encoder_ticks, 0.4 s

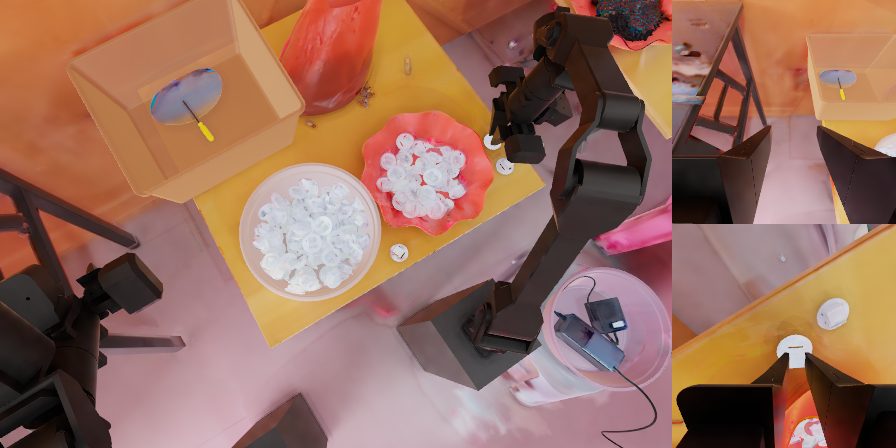R joints -43 120 92 -72 -10 77, 281 -452 40, -1 23 -97, -86 50 12, 11. L joints -1 71 74 -43 1 0, 357 221 276, 77 -3 -64, -3 -100 1, 40. Camera 131 -5 796, 22 -13 -97, -54 -84 -1
1560,3413,3100,1230,1939,2923,11,2036,2852,2891,1554,2057,2049,40

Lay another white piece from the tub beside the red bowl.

1561,3425,3075,1268,1941,2927,0,2036,2852,2891,1554,2057,2049,41
